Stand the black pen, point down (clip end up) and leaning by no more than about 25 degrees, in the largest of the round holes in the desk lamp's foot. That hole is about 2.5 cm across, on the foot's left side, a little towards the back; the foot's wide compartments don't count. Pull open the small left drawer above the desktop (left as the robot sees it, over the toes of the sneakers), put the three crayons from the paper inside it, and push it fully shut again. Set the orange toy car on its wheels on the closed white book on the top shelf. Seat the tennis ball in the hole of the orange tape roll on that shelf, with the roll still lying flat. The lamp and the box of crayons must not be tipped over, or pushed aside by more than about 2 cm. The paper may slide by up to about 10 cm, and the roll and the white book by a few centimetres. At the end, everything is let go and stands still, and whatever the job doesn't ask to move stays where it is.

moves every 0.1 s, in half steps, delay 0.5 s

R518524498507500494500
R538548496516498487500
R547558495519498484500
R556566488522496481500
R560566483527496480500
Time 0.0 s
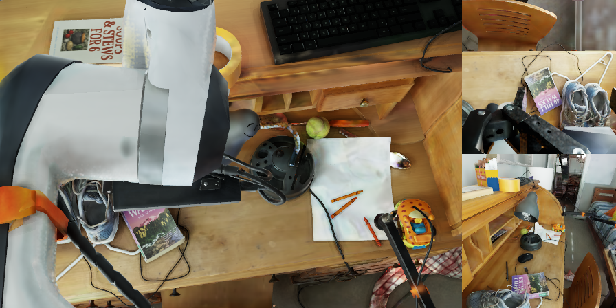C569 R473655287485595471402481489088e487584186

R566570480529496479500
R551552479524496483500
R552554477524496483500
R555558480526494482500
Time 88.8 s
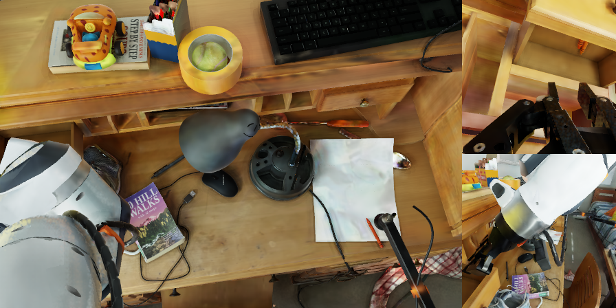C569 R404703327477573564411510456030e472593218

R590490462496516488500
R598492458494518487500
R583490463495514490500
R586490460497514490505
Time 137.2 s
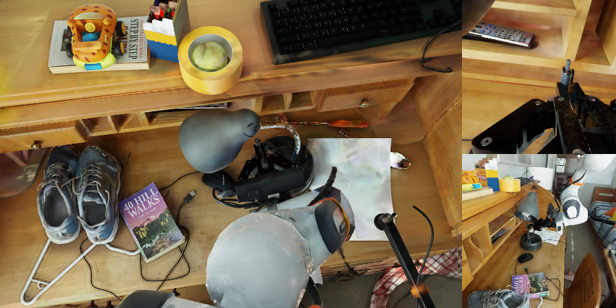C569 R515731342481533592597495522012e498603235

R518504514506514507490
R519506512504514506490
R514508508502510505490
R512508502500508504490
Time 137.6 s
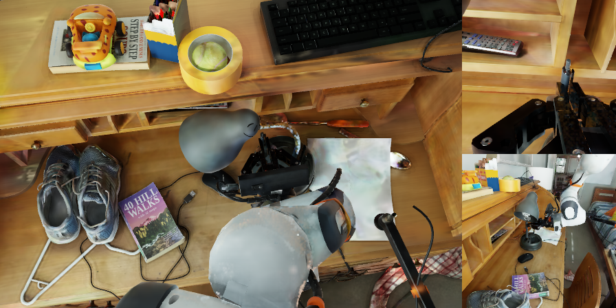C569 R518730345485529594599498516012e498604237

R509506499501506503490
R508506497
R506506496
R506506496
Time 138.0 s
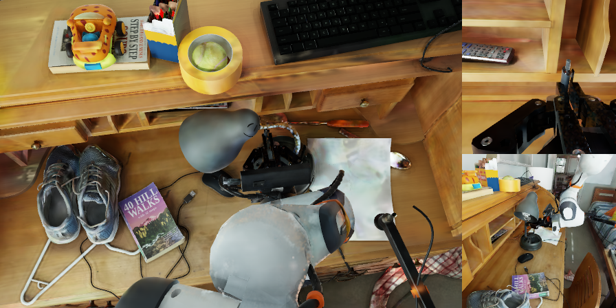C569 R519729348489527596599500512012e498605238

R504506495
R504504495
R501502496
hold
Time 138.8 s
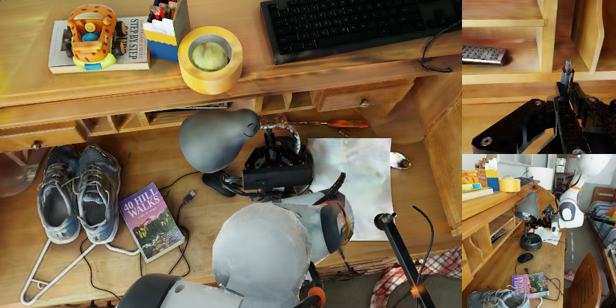C569 R521730348491526596600501509012e499606239

hold
hold
hold
hold
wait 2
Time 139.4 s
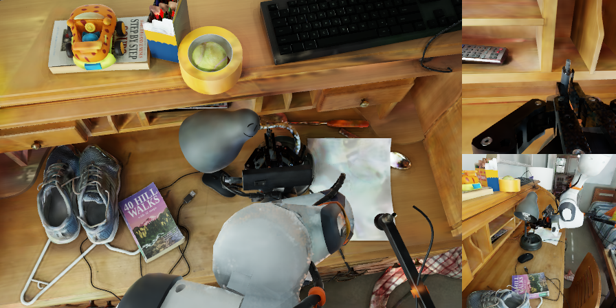C569 R521731348491526596600501509012e499606239

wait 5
R499502497
R498506495
R496514494
R494520493
R495528496
R496536499
R499546502
R500556504
R502564507
R503568510e528548539
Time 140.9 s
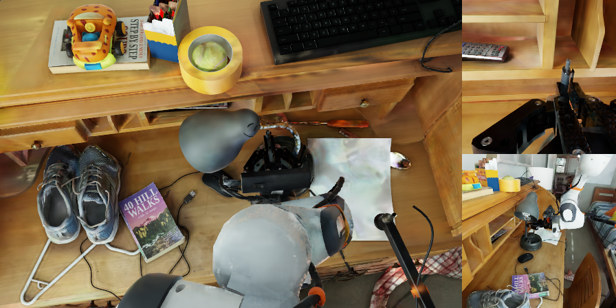C569 R520732346491526596600501509012e499607240

R505572510e530552539
R506574513
R506560513
R503544514
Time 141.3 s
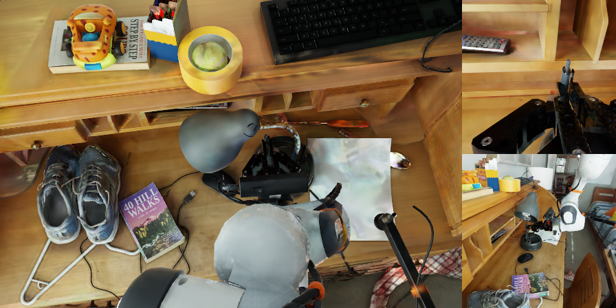C569 R519736345491526596600501509012e500609241

R503530514499500502519
R503520514500500500519
R504516512500500500518
R505516510500500500510
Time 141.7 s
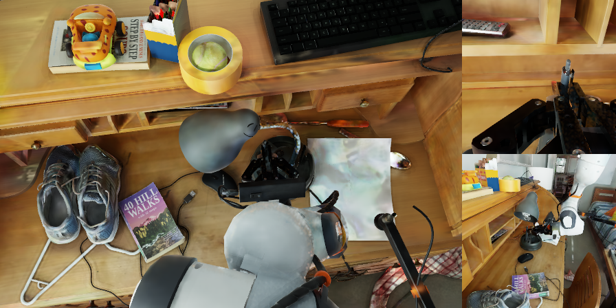C569 R519743345492526596600501509012e502613245

R503516510
R502514505
R501510503
R499504502
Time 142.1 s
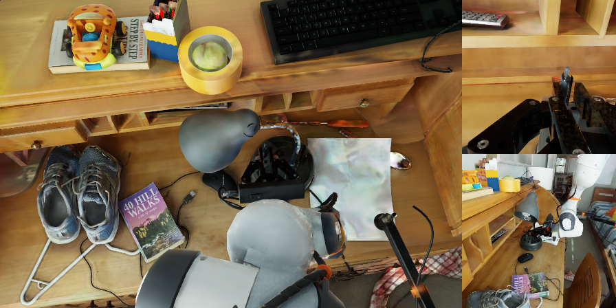C569 R519744346492526596600501509030e503615246

hold
R500496500
R501496498
R502490479
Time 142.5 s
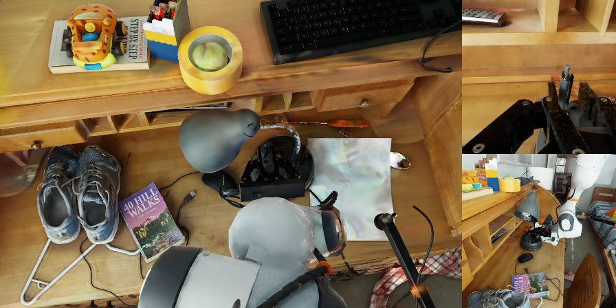C569 R520747347491526596600501509031e503616247

R502486462
R504476439
R503464420
R502444411e507432436
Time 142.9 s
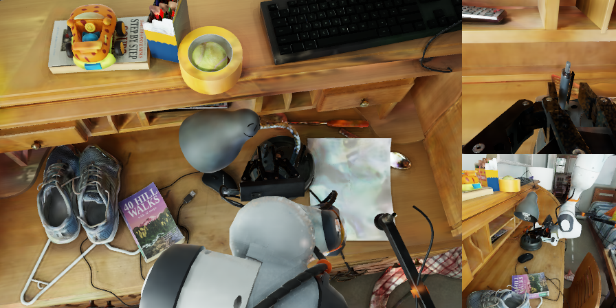C569 R520747347491526596600501509031e504617248

R501426408e502420422
R497404419
R493390431
R485408449
R482436463497494501500
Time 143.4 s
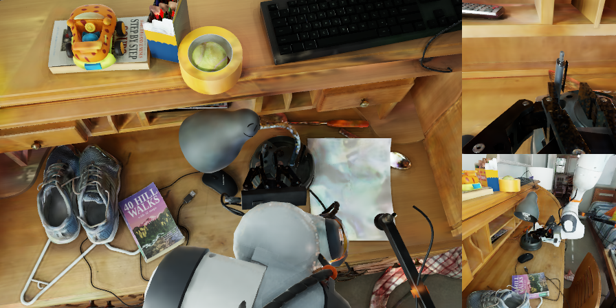C569 R521747340493526596600501507031e505614245

R483466472495494502500
R487486478492496503500
R490494481492496503500
R489496483492496503500
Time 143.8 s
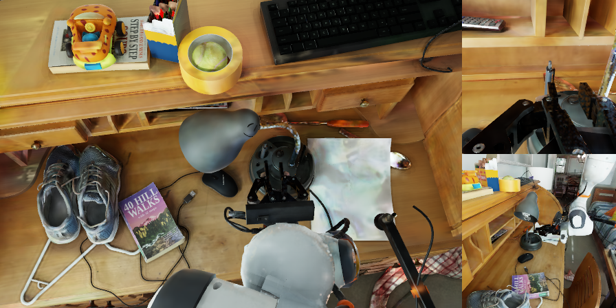C569 R523736332494524597600500507031e505607237

R492492486494498504500
R497490490
R498492495
R499496497
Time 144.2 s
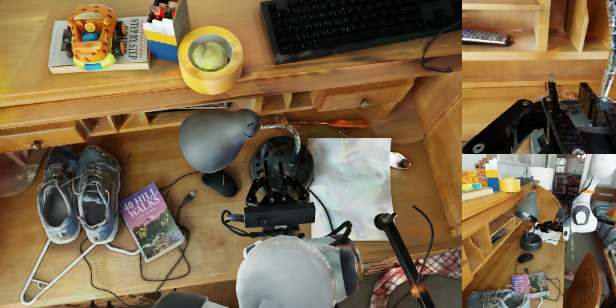C569 R522732330493524597600499508031e504602233

hold
R500504500
R501506503
R501504503
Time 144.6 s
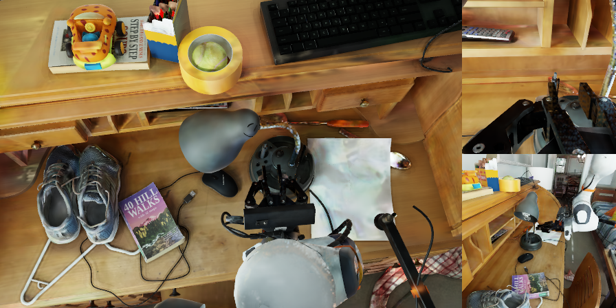C569 R521731329491527596600501509031e503601231

R501504503
R501504503
R501504503
R499504504
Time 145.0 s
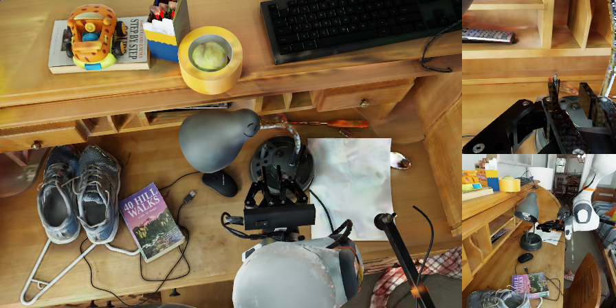C569 R521731328491527596600501509031e503600231

R499504504
R499504504
R499504504
R499504504
R501504503
R501504503
R503502503
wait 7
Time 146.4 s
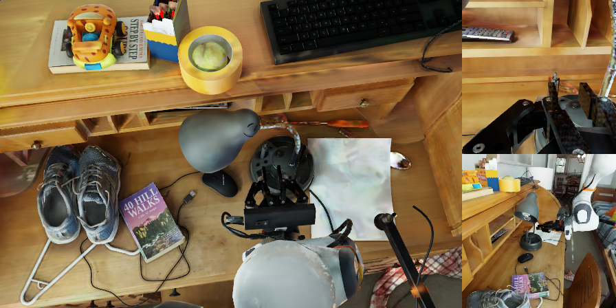C569 R521731329491527596600501509031e503601231

hold
hold
hold
hold
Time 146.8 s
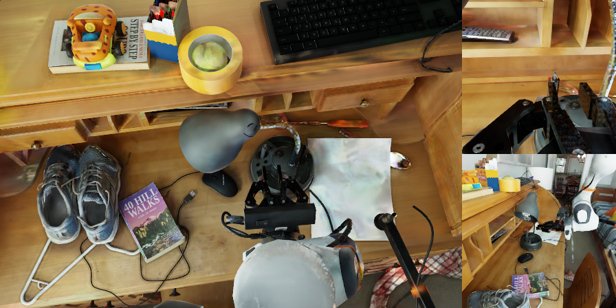C569 R521731329491527596600501509031e503601231

hold
hold
hold
hold
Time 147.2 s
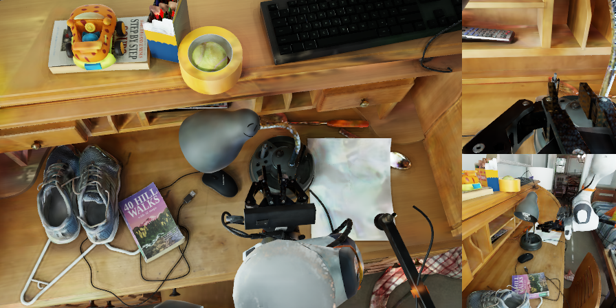C569 R521731329491527596600501509031e503601231

done
